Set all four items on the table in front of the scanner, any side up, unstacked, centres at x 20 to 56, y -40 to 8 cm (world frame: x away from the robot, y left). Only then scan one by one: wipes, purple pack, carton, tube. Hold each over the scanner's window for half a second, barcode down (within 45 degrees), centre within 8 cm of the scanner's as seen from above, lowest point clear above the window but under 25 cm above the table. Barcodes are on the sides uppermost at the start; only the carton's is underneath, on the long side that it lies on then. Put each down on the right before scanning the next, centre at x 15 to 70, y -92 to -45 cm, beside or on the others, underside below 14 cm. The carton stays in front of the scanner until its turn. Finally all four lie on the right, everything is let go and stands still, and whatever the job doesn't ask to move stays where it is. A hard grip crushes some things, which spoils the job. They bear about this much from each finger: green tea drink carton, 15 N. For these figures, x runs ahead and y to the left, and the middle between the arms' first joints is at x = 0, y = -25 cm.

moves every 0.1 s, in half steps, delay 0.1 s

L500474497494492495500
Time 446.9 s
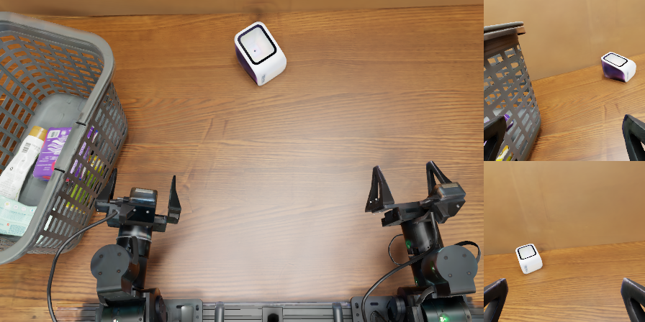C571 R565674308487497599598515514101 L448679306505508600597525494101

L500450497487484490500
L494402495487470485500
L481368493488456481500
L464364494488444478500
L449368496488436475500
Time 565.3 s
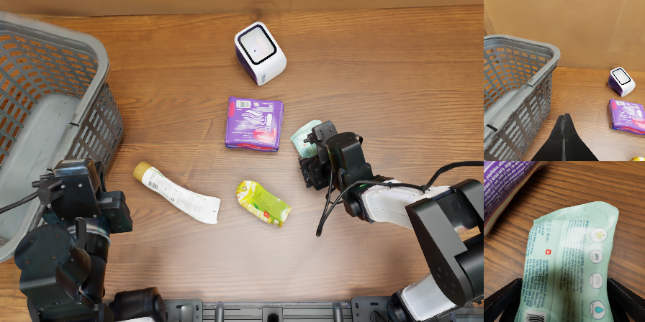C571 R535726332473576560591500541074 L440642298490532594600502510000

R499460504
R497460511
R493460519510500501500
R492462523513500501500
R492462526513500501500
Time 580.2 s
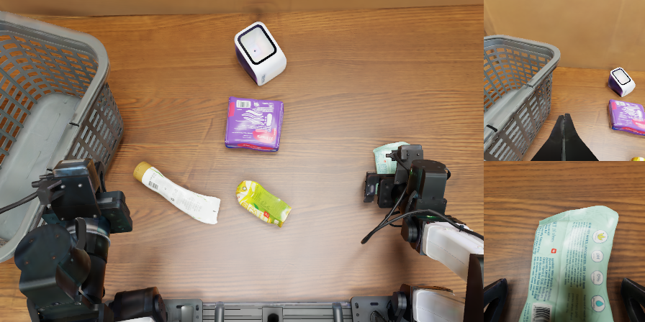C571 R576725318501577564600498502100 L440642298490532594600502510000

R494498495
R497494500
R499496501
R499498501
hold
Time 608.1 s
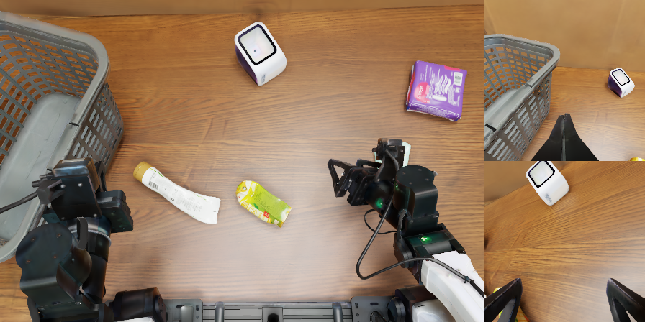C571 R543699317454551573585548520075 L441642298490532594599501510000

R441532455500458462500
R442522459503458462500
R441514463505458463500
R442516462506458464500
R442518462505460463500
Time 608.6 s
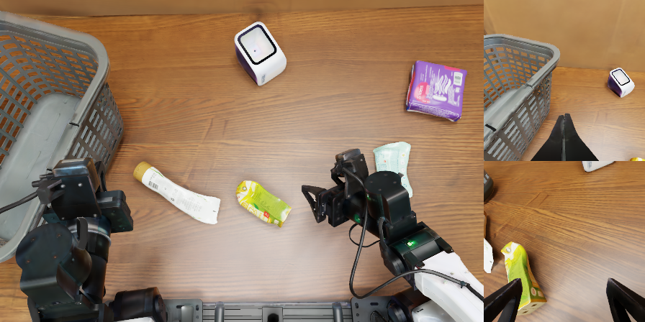C571 R530702308445560558583529548075 L441642298490532594599501510000

R445526459503460462500
R467526474502474472500
R474524478503476473500
R474528475499478472500
R468526473498476473500
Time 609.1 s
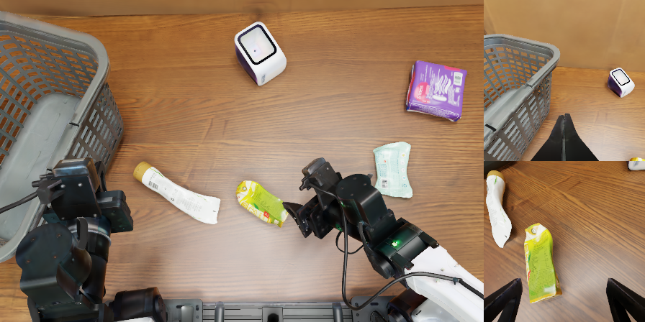C571 R519702301443567547571512569075 L441642298490532594599501510000

R480524481498484479500
R485526483499486480500
R488528483498488482500
R487528482497488480500
R488528483495488482500
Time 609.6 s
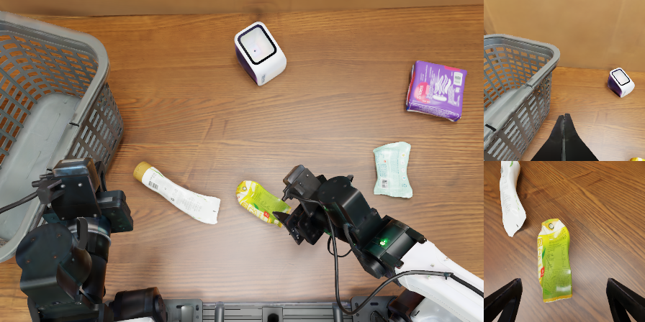C571 R515702299443570543565506576075 L441642298490532594599501510000

R488526486497490483500
R493526487497492486500
R494526486495492485500
R494526486495492485500
R495526487495494487500
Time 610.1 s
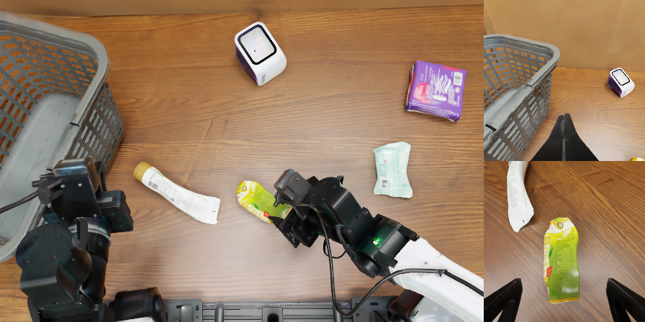C571 R512702297444572541560502580075 L441642298490532594599501510000

R500526489494496489500
R503526491494498489500
R503526491494500489500
R503526491494500489500
R503526491493500490500
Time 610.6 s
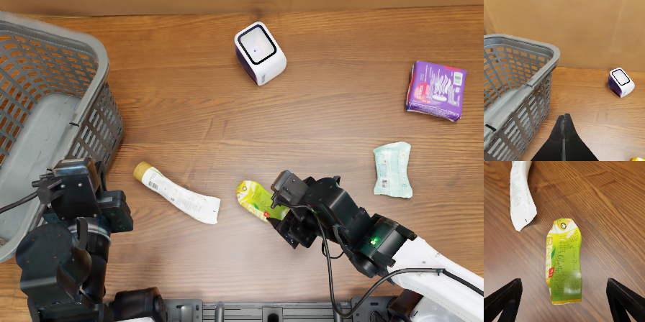C571 R512703296445573539558500581075 L441642298490532594599501510000

R503520494496500493500
R503510497
R501506499
R501506499
R501504499
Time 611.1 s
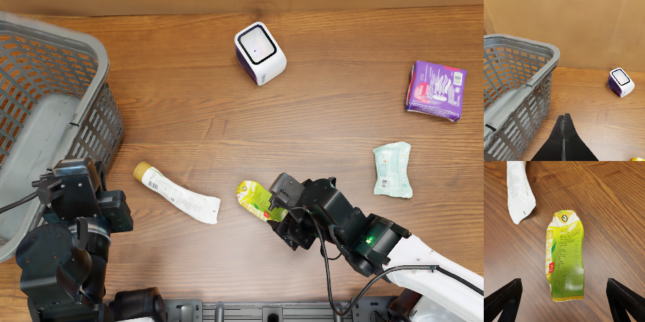C571 R512705296447576538558500581075 L441642298490532594599501510000

hold
hold
R492520506
R483540512
R476560516
R483570509496502496500
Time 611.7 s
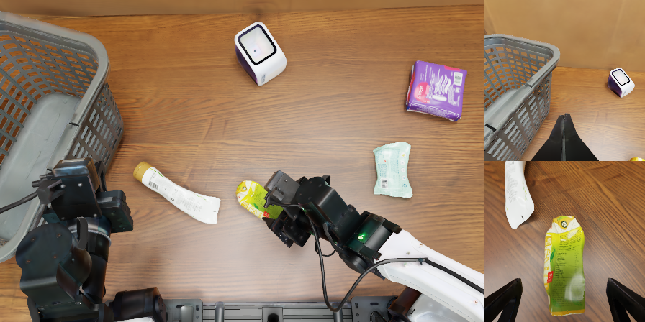C571 R509707298445574539558499582075 L441642298490532594599501510000

R494568503494504495500
R500560500493504496495
R500550500494504497495
R501548499494504497495
R504542496494504497495
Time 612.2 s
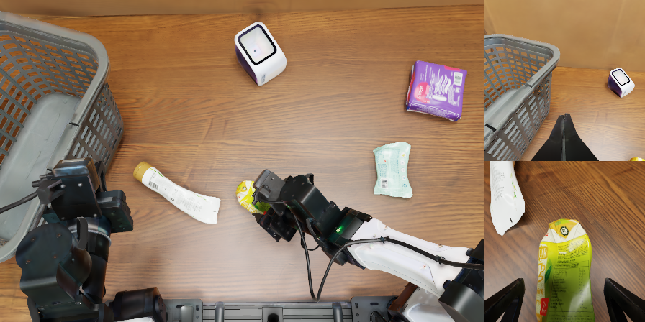C571 R504716302446574539558499582071 L441642298490532594599501510000

R507536496494504497495
R505532494494502497495
R505530494
R504530496
R504524496
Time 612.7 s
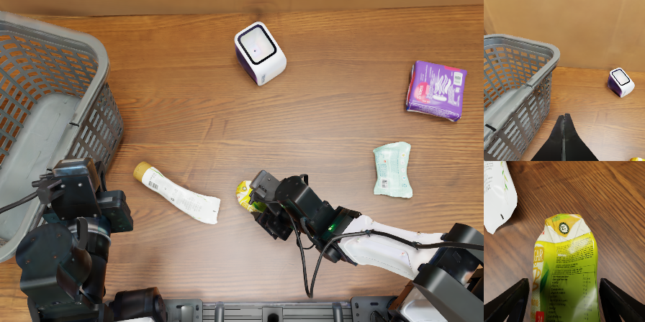C571 R503721303447575539558499581063 L441642298490532594599501510000

R505520494
R505516494
R504512496497502500495
R505512494497502500495
R505510494497502500495
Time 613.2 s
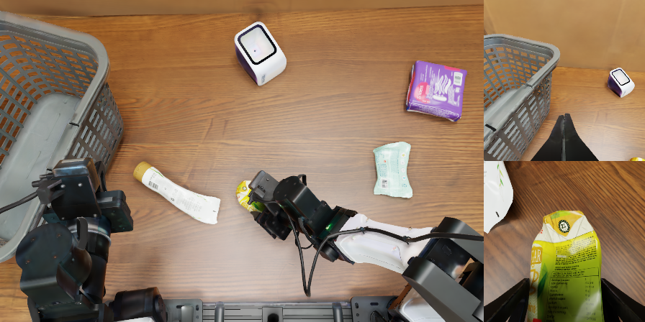C571 R503722303447576538558499581059 L441642298490532594599501510000

R505508494497502500495
R505508494497502500495
R505510494497502500495
R507510493499502499495
R507508493499502499495
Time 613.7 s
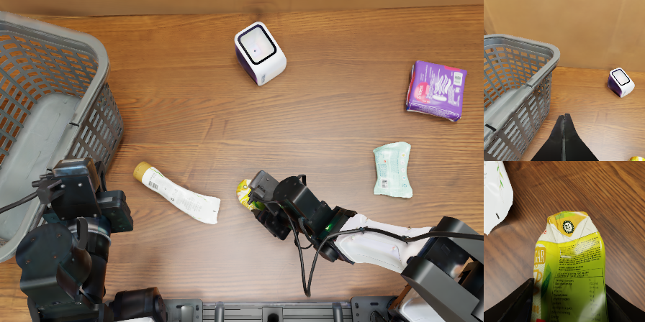C571 R503722303447575539559500581051 L441642298490532594599501510000

R507508496497500497495
R507508496497500497495
R507506496499500499495
R507506496
R506506497
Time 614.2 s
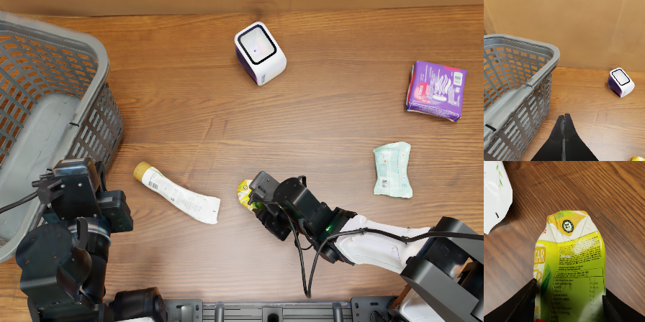C571 R503723303447575539559500581046 L441642298490532594599501510000

R506506497
R504506496499500499508
R506506497
R504504496
R504504496
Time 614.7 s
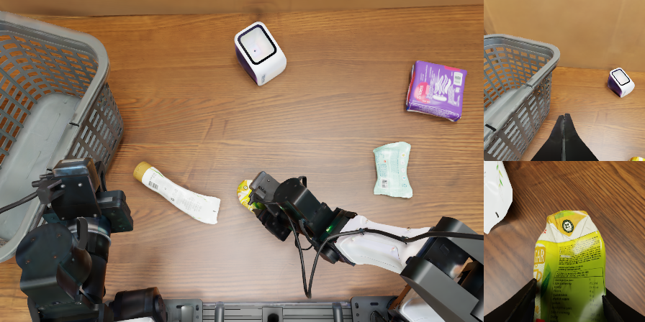C571 R503723302447575539559500581046 L441642298490532594599501510000

R504504498
R503504497
R503504497
R504504498
R503504497
R503504497
R503476500
R504448501
R498422526501502501500
R479400557509506508500
R464394593516508515500
R459392613520510519500
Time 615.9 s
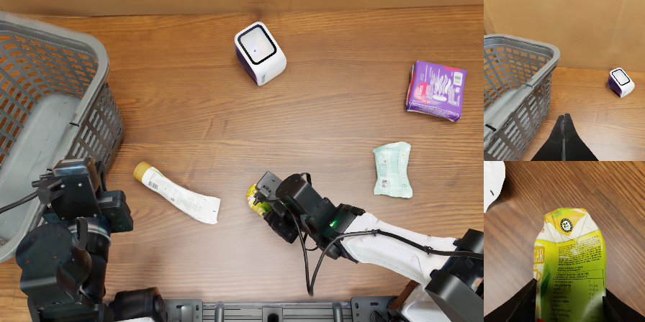C571 R508720301455583534561501579045 L441642298490532594599501510000

R464404617517510516500
R471422613513508512500
R473430613513508512500
R473428613514508511500
R473426613514508511500
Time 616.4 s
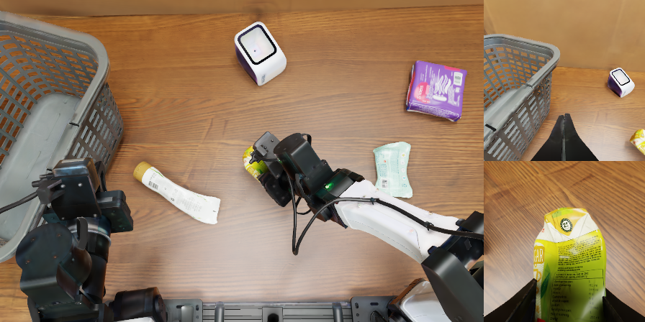C571 R506711321456580541569501572045 L441642298490532594599501510000

R475424614514508511500
R479424615514508511500
R479424615514508511500
R481426617517510511500
R482426615517510511500
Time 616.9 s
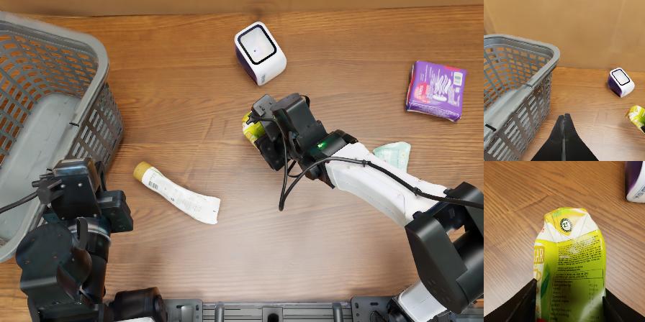C571 R505706337459580545575501567045 L441642298490532594599501510000

R486428614516510509500
R489426616516512509500
R488426618516512509500
R491426618516514509500
R493428618517514511500
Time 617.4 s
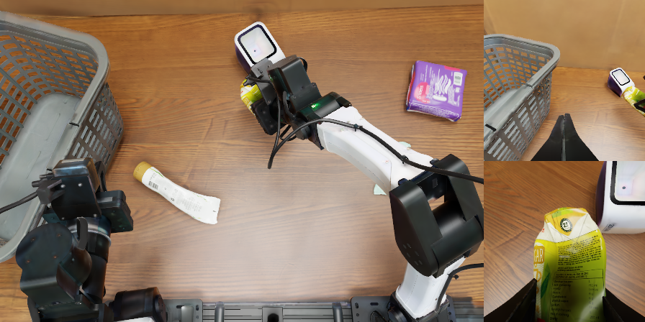C571 R503701354462579548579501561045 L441642298490532594599501510000

R495428616517516511500
R498430616516516509500
R499432617517518508500
R500430619519518509500
R505434614519518509500
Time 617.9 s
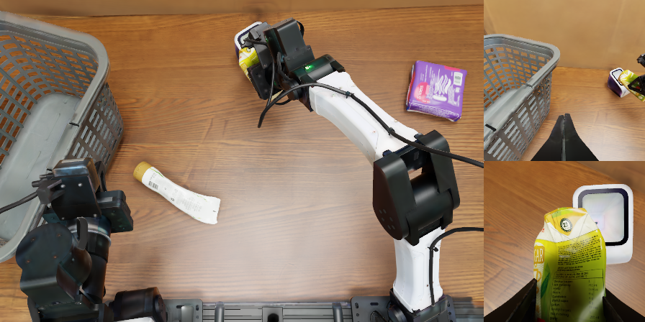C571 R502696372464577553584501555045 L441642298490532594599501510000

R507436603519516509500
R508440590519516509500
R506442578517514508500
R505444568516512507500
R506446558516510507500
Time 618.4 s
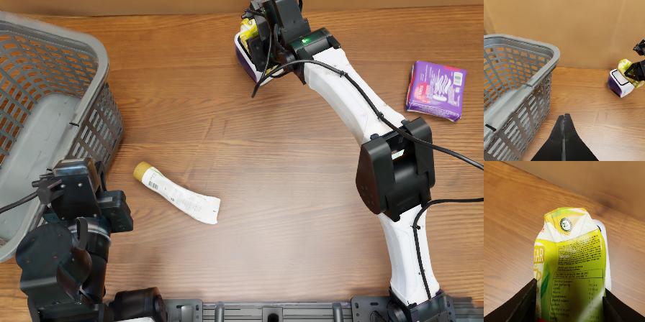C571 R502693386467575557587502549045 L441642298490532594599501510000

R509448552516510507500
R510450548516508507500
R510450548516508507500
R508452546516508507500
R508452546514508505500
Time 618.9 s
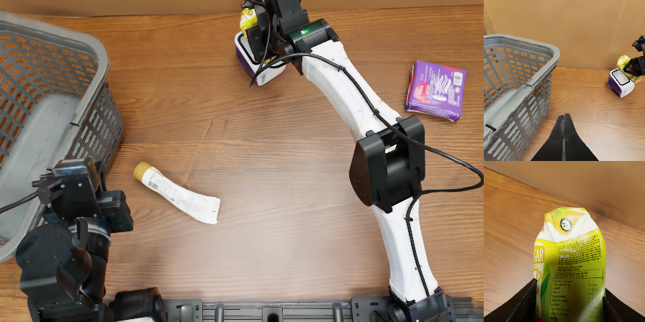C571 R502692391468574559589502546045 L441642298490532594599501510000

R508452544514508505500
R510452539517508505500
R511454532514508505500
R509454531514506505500
R508454529514506505500
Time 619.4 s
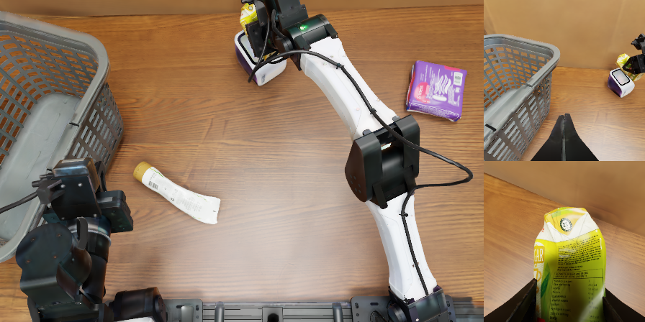C571 R502692393468573560589502545045 L441642298490532594599501510000

R509456528514506505500
R509456528514506505500
R508462524513504504500
R505472515509502503500
R502488507
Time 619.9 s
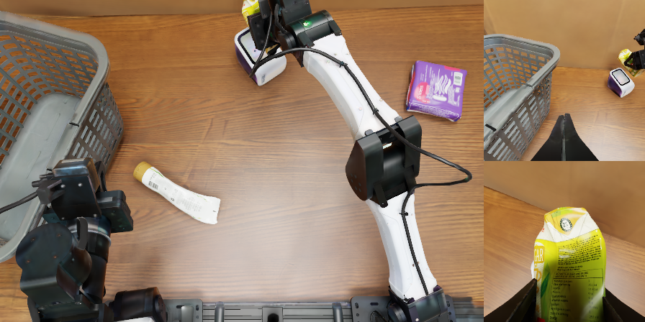C571 R504687396469570564590501543045 L441642298490532594599501510000

R497496503
R497504500
R499506499
R500504497
hold
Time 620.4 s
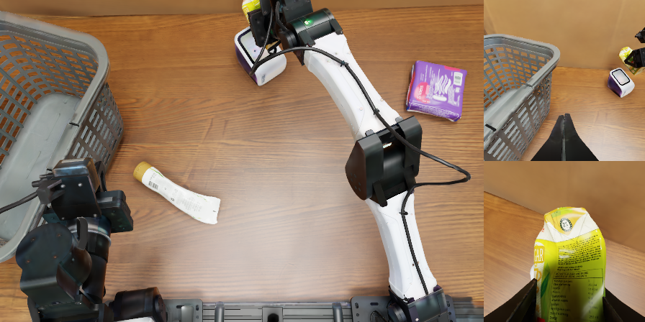C571 R504686397468569566591501543045 L441642298490532594599501510000

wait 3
R518508490499502499500
R538514483496506499500
R564512470496510499500
R580476468501514501500
R584448467507516504500
R581444467510516504500
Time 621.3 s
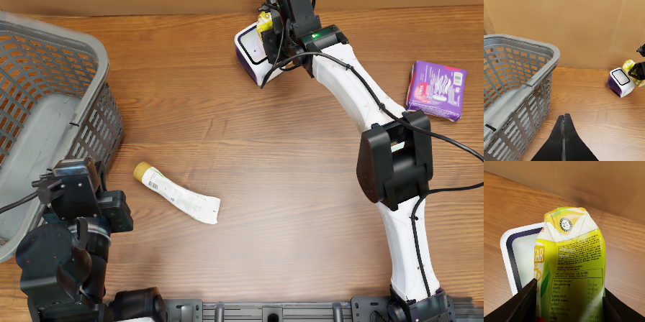C571 R513698393474574561592501538045 L441642298490532594599501510000

R580460462506514503500
R580480460501514501500
R580488460501514501500
R578486458504514501500
R577484460504514501500
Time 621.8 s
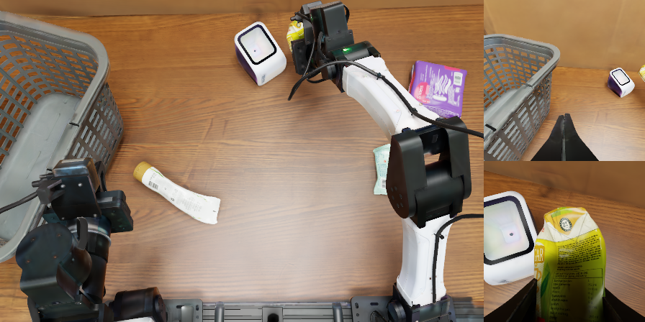C571 R531701385481575563596501529045 L441642298490532594599501510000

R575482461506514503500
R575486461506516503500
R575492458504514501500
R574494457503514500500
R574494460503514500500
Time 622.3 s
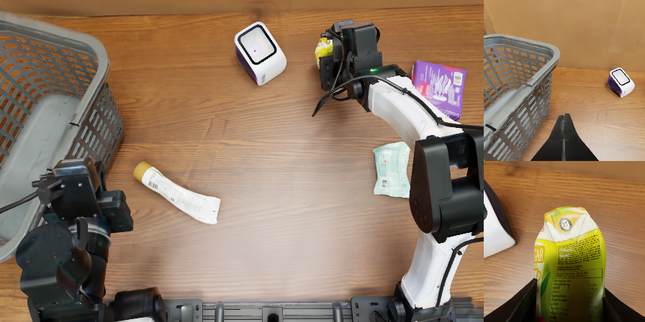C571 R547706377487576563598501519045 L441642298490532594599501510000

R574494460506514500500
R574496460506514500500
R574500457504512498500
R572500458504512498500
R568502460504510498500
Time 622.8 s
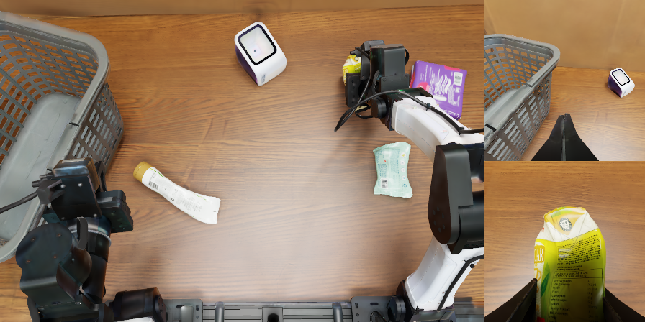C571 R563712369494577563600501508045 L441642298490532594599501510000

R558502464504508498500
R539494473504504498500
R522498482
R511500488508498500500
R508508488506498500500
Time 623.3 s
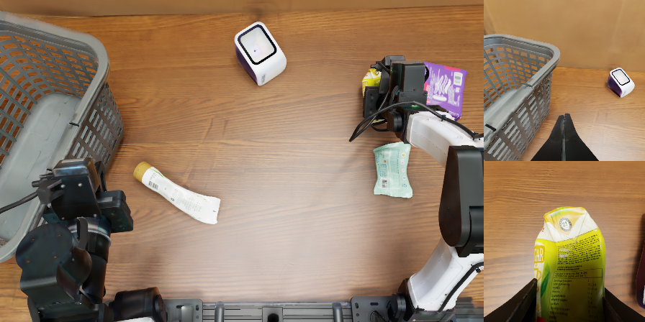C571 R571717365499577564600500502045 L441642298490532594599501510000

R507512487
R503514489
R501518490
R498526487
R498530487
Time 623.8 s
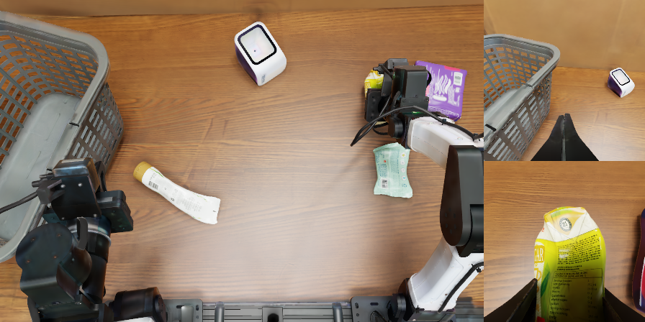C571 R572718365499575566600500502045 L441642298490532594599501510000

R500532486
R500526486
R498522487
R500518489
R500516489497498500522
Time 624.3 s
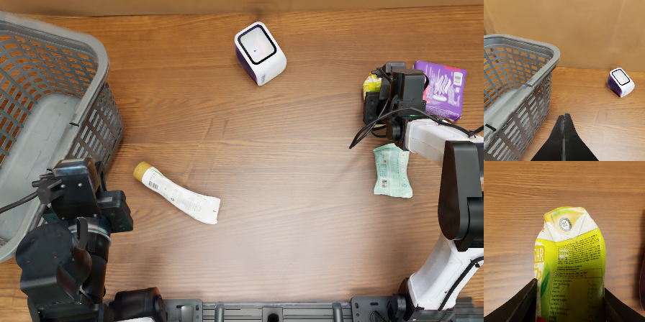C571 R572721365499576565600500502045 L441642298490532594599501510000

R498514487497498500522
R498512487497498500511
R498512487
R498512487
R498510490
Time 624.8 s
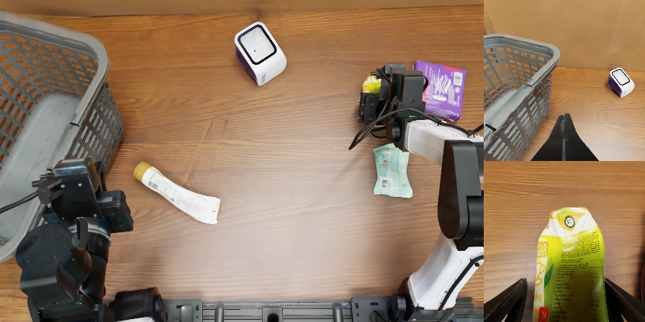C571 R572722364499576565600500502066 L441642298490532594599501510000

R500504494
hold
hold
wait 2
R498476490
R499452480
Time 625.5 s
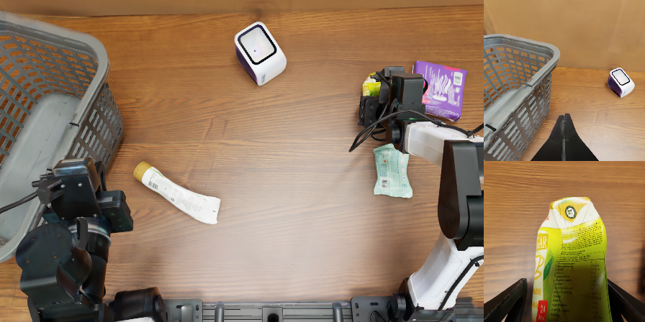C571 R572723363499577564600500503066 L441642298490532594599501510000

R489426471503496500500
R478396474510494498500
R457402476511488500500
R437422473508482500500
R416448467504476498500
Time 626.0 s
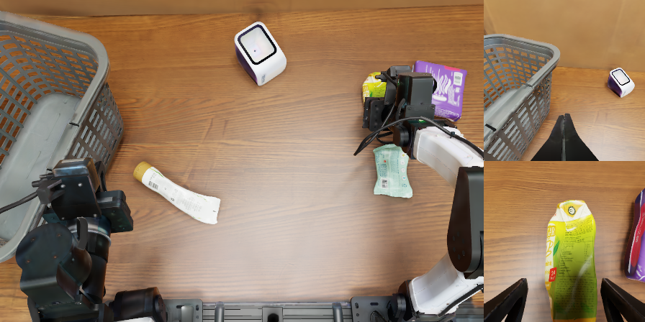C571 R570712356497577564600499506066 L441642298490532594599501510000

R407458464504474498500
R407464464504476498500
R408466463504476498500
R411470463503476500500
R413474461503478500500
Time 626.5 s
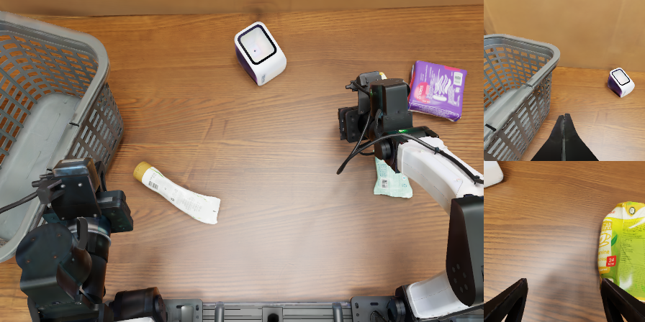C571 R552709349487578561597499523066 L441642298490532594599501510000

R411476463504478501500
R411478460504478501500
R414478460504480501500
R414478460504480501500
R415478461504482501500
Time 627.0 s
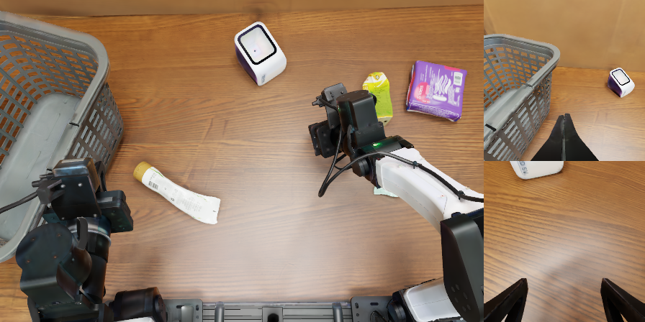C571 R536708342477578558593499538066 L441642298490532594599501510000

R417478460504482501500
R418480461504484501500
R420480460503484503500
R418480461503484503500
R418480461503484503500
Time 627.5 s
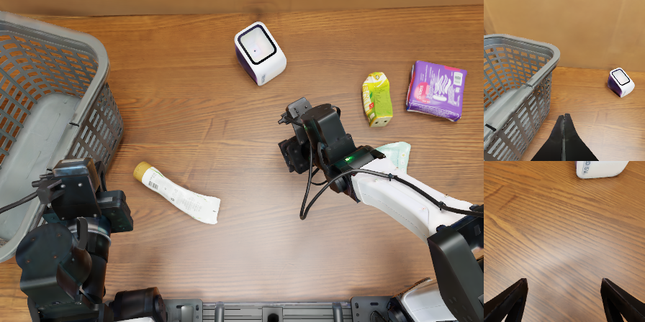C571 R518708333467578553584499554066 L441642298490532594599501510000

R417480466504484501500
R416480467504484501500
R411480471504484501500
R410482473503486503500
R410482473503486503500
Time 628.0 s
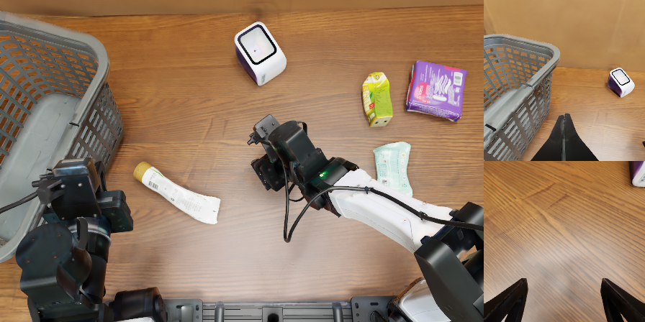C571 R502709325459578547575499566066 L441642298490532594599501510000

R409482471503484503500
R409480471504484504500
R409480469504484504500
R407482467503484503500
R406480469504484504500
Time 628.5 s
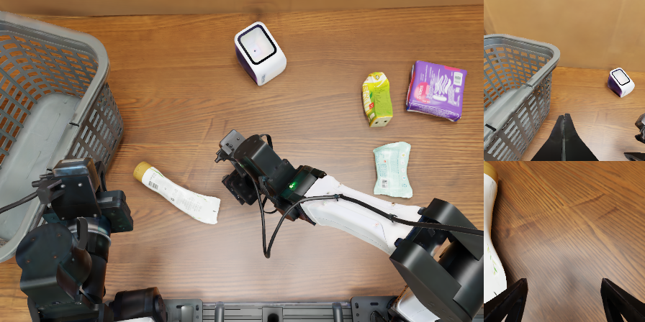C571 R488709318453578541566500575066 L441642298490532594599501510000

R404482467504484504500
R410482467503484503500
R416482470503486503500
R431480476503488503500
R443482479504490504500
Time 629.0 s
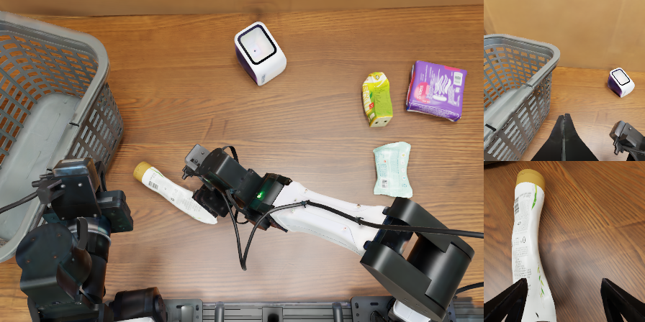C571 R472709311448578535556500583066 L441642298490532594599501510000

R449482482503490503500
R451482482503490503500
R453480483503492506500
R457482484503492503500
R463484487503494503500
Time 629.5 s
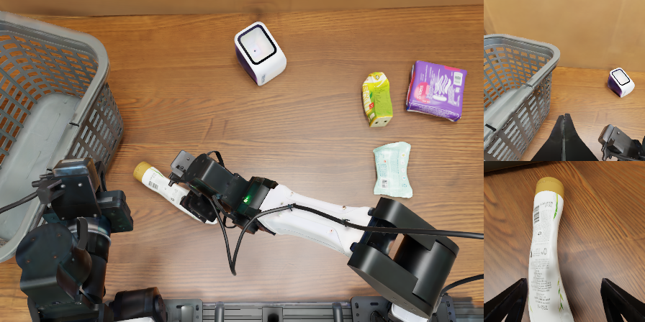C571 R466710308446577533552500585066 L441642298490532594599501510000

R463482487503494503500
R464482485503494503500
R461482486503492503500
R466482487503494503500
R471482489503494503500
